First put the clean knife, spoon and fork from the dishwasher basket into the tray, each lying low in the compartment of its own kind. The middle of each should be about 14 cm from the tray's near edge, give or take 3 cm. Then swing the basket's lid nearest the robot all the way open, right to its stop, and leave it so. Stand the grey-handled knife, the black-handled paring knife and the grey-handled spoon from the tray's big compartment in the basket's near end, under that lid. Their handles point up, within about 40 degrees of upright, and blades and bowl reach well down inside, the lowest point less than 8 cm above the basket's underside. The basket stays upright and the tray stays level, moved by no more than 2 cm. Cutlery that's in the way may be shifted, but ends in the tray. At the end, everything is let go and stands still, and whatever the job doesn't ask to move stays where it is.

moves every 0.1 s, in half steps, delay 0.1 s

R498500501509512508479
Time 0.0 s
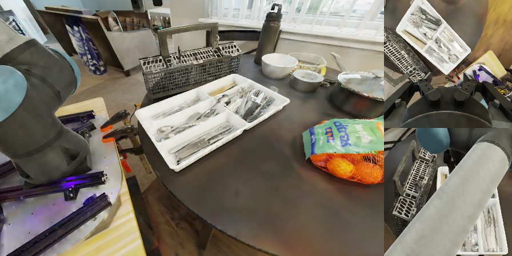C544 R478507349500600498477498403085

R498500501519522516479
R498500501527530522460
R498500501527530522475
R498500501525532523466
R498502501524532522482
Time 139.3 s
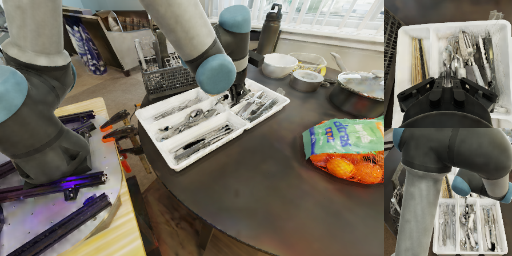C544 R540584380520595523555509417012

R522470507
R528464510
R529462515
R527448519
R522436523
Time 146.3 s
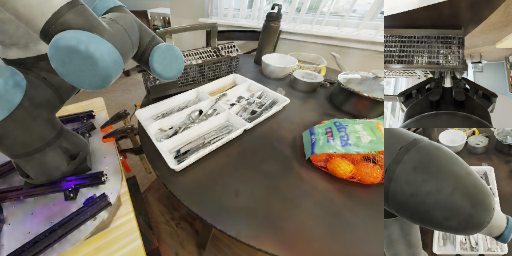C544 R459556399466537586407501463017

hold
hold
hold
hold
hold
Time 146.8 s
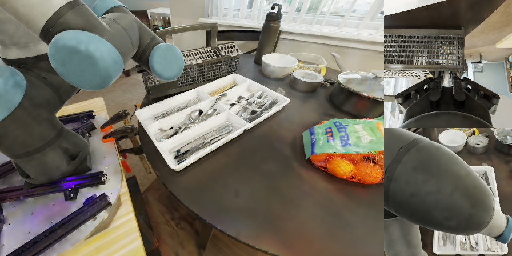C544 R459556399466537586407501463019

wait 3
R505488490
R509474479
R515454463
R519444455
R524428442499500498519
R527420437499500498519
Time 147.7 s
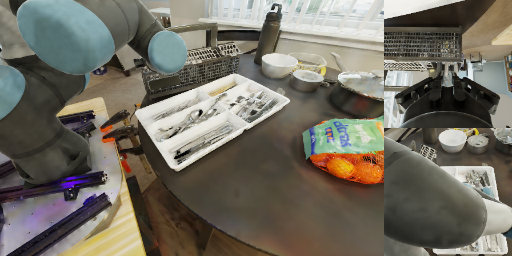C544 R462547393466537586407501463020

R530410431499500498540
R532408430502500499540
R520440453502500499540
R509474479500500500533
R500500500500500500519
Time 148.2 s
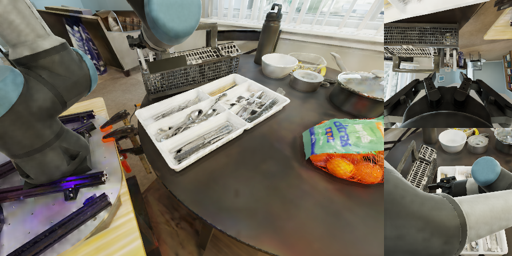C544 R467530380466537586407502463072

R500500500500500500506
hold
hold
hold
hold
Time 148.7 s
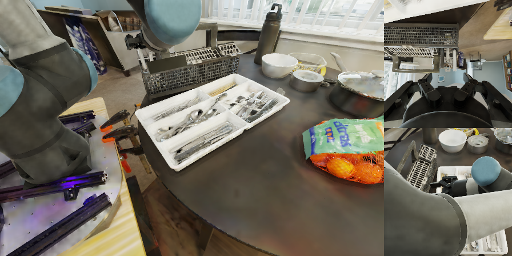C544 R467530380466537586407502463085

hold
hold
hold
hold
hold
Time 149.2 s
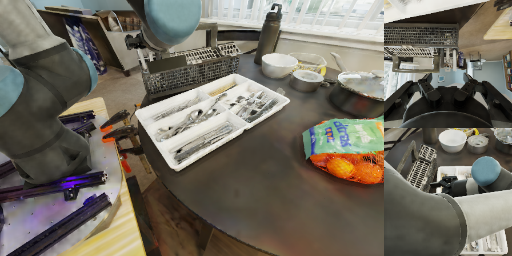C544 R467530380466537586407502463085

hold
hold
hold
hold
hold
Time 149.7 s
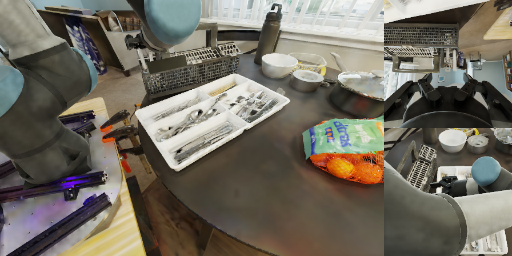C544 R467530379466537586407502463085

done
